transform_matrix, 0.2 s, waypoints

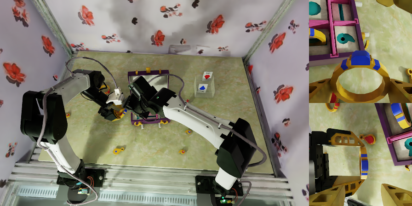R 275 101 157, 20 58 -79, -22 -76 -61, 37. L 283 159 92, -25 -68 -69, -96 7 29, 60. Camera -21 -15 784, 47 2 -88, 6 -100 1
right matrix: 0.955 -0.223 0.198 0.275 -0.297 -0.762 0.575 0.101 0.023 -0.608 -0.794 0.157; gripper: 0.037
left matrix: 0.147 -0.956 -0.255 0.283 -0.730 0.069 -0.680 0.159 0.668 0.286 -0.687 0.092; gripper: 0.060

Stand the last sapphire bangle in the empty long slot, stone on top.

right matrix: 0.956 -0.219 0.194 0.275 -0.292 -0.762 0.578 0.101 0.021 -0.609 -0.793 0.157; gripper: 0.038
left matrix: 0.175 -0.957 -0.233 0.282 -0.668 0.059 -0.742 0.149 0.723 0.286 -0.629 0.114; gripper: 0.054
